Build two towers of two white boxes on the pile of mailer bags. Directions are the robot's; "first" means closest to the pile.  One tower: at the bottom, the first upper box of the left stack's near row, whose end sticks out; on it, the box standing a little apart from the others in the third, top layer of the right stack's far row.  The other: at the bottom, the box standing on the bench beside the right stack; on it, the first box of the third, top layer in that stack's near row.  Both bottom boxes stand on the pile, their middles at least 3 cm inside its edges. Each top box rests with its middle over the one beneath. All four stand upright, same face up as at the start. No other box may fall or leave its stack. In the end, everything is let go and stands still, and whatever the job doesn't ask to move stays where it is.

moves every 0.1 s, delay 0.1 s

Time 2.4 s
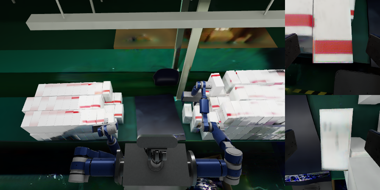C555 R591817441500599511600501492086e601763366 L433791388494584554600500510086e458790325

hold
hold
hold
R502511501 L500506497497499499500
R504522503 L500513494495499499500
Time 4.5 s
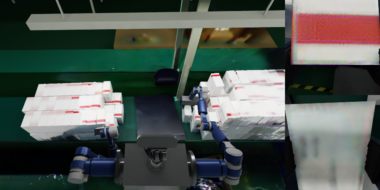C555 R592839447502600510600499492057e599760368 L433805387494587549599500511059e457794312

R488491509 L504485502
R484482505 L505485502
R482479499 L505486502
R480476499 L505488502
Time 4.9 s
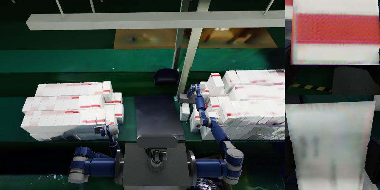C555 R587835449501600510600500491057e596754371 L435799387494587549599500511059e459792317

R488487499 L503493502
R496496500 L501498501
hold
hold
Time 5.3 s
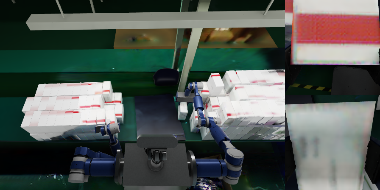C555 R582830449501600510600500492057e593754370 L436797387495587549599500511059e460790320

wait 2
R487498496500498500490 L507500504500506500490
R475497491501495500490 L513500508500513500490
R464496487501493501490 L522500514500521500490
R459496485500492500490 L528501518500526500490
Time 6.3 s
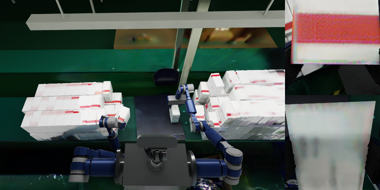C555 R560829441499599510600500507058e584760366 L455799398523587543587500451059e458788329

R490511496 L538508522500529499490
R494513498 L540511522501529500490
R496514499 L544517522501529500490
R498515499 L547521522500529499490
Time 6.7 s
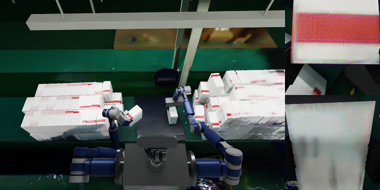C555 R557834440498599510600501508058e582761365 L473805407540587529558500419059e455786336

R500509500 L548527521500526499490
R500502500 L548530521500523500490
L543530518500520500490
L539527517500518500490
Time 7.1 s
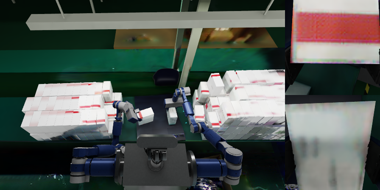C555 R557835440498599511600501509058e582761365 L490816414547587514529500404059e452784342

L529526513500513500490
L520524510501509499490
L512526505500505499490
L507526503500502500490
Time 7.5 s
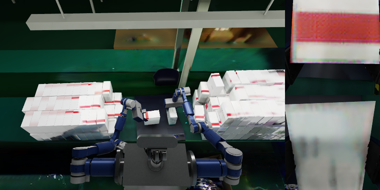C555 R557835440498599511600501509058e582761365 L502829419549587505511500401059e450781348

L503521501
L501516500
L500508500
L500502500
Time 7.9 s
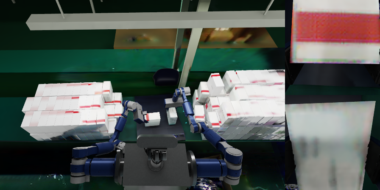C555 R557835440498599511600501509058e582761365 L503836420549587505510500401059e449781347

hold
hold
R500500500500499500520 L500500500500500500520
R500500500500499500520 L500500500500500500520
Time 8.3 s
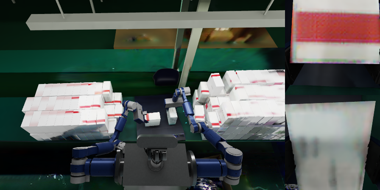C555 R557835440498599511600501509061e582761365 L503836420549587505510500401062e449781347

R500500500500500500513 L500500500500500500513
hold
hold
hold
R500487500500500500509 L499485500500500500508
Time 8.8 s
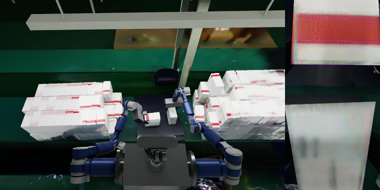C555 R557835440498599511600501509077e582761365 L503836420549587505510500401078e449781348

R500473500500500500509 L498471500500500500508
R502456501 L494453500
R504444501 L491442498500498500500
R512441505503500500500 L481446495500489500500
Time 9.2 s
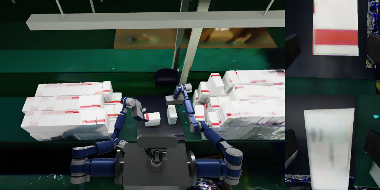C555 R558822440499599510600500509085e583759366 L501821420549587506511500401085e451779349

R520442507505500500500 L470456491500481500500
R531447509506501501500 L464472488499477501500
R537450511508501501500 L463482488499476501500
R541453512508501500500 L462486487499475500500
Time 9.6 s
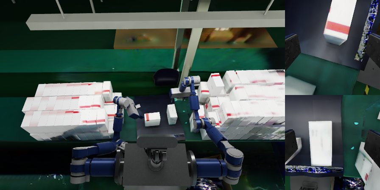C555 R569795444498598520600500508085e589754370 L486803416544587521543500410085e455780345

R540453512508501501500 L462487487499475500500
R540452512508501501500 L462487487499475501500
R540453511508501500500 L462487487499475501500
R541453511508502501500 L462487487499474501500
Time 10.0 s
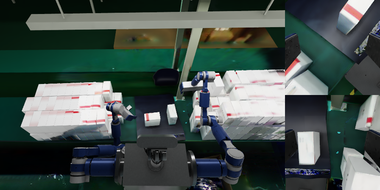C555 R586776448498595531600500508085e599749372 L470797411533588535573500432085e457782340

R541453512508502501500 L462486487499474501500
R545458512507501501500 L462486487500475501500
R549462512507501501500 L462486487500475501500
R555472513506501500500 L463487488499476500500
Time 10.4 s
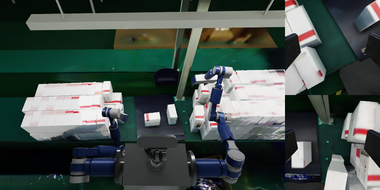C555 R605758453497591541600500506085e609741374 L453791406516588544594500465085e458782339

R559480513505501500500 L464487489499476500500
R559491512503501500500 L473490491500482501500
R557498511502500500500 L482493494500488501500
R544500508 L491496497500494500500
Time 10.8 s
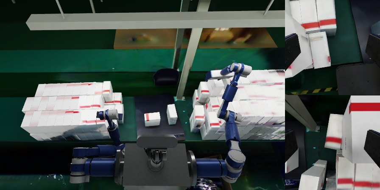C555 R627753457498589546600499506085e620736374 L442787402505589546599500489085e458781341

R532500505501501501500 L497498499
R516500503 Le507497498
R504500501 Le507497498
hold
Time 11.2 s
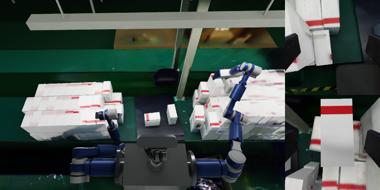C555 R638753459498588547600500505085e626733373 L441787402503589545600500492085e459780341

hold
hold
hold
R505508504500499500500
R510515507501498500500
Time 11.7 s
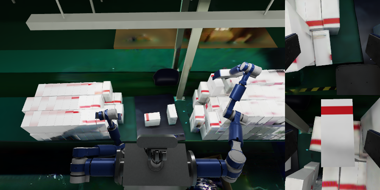C555 R638753460497588547600500505085e626734373 L441786402503589546600500493085e459780341

R507525506
R503532504
R500533504
R500529506
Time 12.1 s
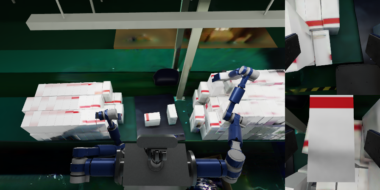C555 R641764462497588548600500507085e627740371 L441786402503589546600500493085e459780341

R499525506
R499522505
R500513502499500500460
R500504500499500500460
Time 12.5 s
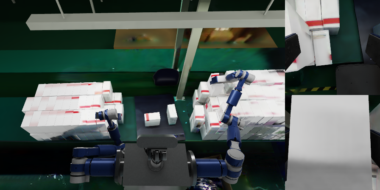C555 R640774464497588548600500507075e626745370 L441786402503589546600500493085e459780341

R500499500500500500460
R500499500501500500460
R500500500500500500460
R500500500500500500460
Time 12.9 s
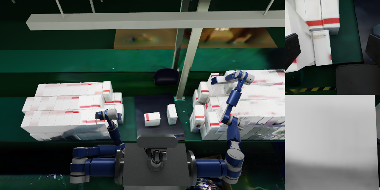C555 R640775464497588547600500507061e626745370 L441786402503589546600500493085e459780341

R499489500
R498480499
R494474498
R490474496
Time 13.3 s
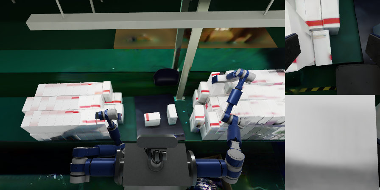C555 R640770463497588547600500507061e626743371 L441786402503589546600500493085e459780341

R493484498
R498495500
hold
hold
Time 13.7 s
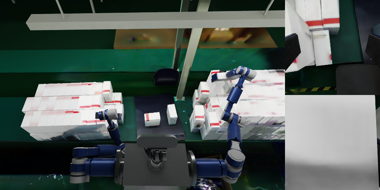C555 R637765463497588547600500507061e625740372 L441786402503589546600500493085e459780341

hold
R488500494500496500490
R475500488500492500490
R459500480500487500490
R448500474500484500490
R442500472500482500490
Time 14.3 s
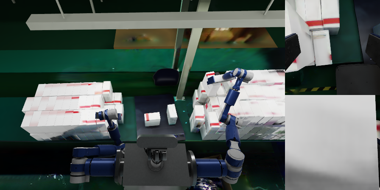C555 R625764456490588546598500521061e622745371 L441786402503589546600500493085e459780341

R441500472500482500490
R441501472500481500490
R441502472500481500490
R441505474500480500490
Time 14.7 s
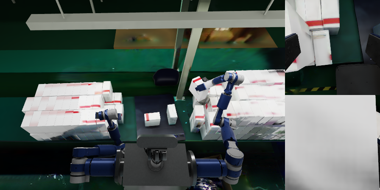C555 R596764444477588541587500549061e614753370 L441786402503589546600500493085e459780341

R440508475499479500490
R440512476499479500490
R440515478500478500490
R440519480500477500490
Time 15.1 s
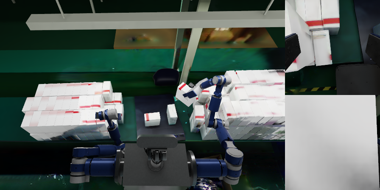C555 R571769434465589531567500574061e604757369 L441786402503589546600500493085e459780341

R441521482500476500490
R441523483500476501490
R442525484500476501490
R442526485500476500490
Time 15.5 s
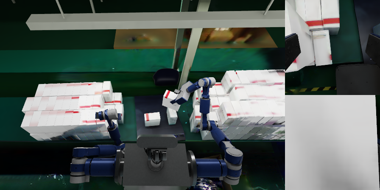C555 R549777428457588519541500591061e596760368 L441786402503589546600500493085e459780341

R442527485499476500490
R446525486499477500490
R450522487500479500490
R461521490500484500490
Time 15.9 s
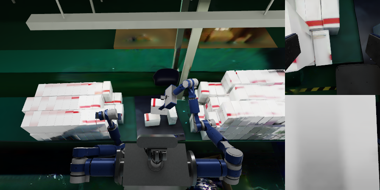C555 R526789423453588503507500600061e587759367 L441786402503589546600500493085e459780341

R471522492500488500490
R483525495500493500490
R490528497500496501490
R495524499
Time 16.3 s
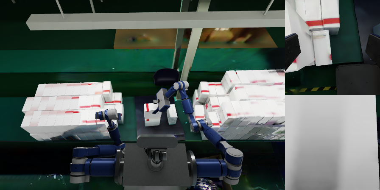C555 R515800420453588496491500600061e581759366 L441786402503589546600500493085e459780341

R498517499
R500508500
R500503500
hold
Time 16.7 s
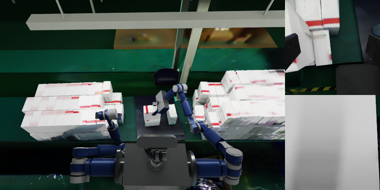C555 R514804420453588496490500600061e581761365 L441786402503589546600500493085e459780341

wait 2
R500500500500500500520
R500500500500500500520
R500500500500500500513
hold
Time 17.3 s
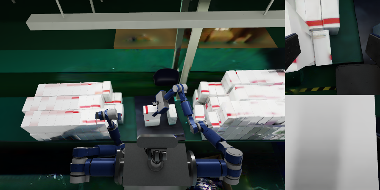C555 R514804420453588496490499600080e581760365 L441786402503589546600500493085e459780341

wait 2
R502485500500500500506
R503471500500500499506
R505452501
R507440501500501500500
